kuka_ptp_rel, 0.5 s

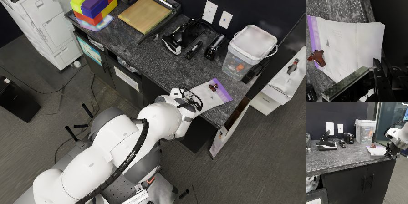R joints -14 42 9 -102 -111 170 25, 721 -31 34, 61 -18 -77, -74 24 -63, 8. Camera 215 -209 1060, 33 31 -89, 68 -73 0

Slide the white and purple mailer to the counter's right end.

PTP_REL {A1 -4.84, A2 3.89, A3 0.43, A4 6.06, A5 -7.30, A6 6.89, A7 -1.61}
GRIP(0.0)
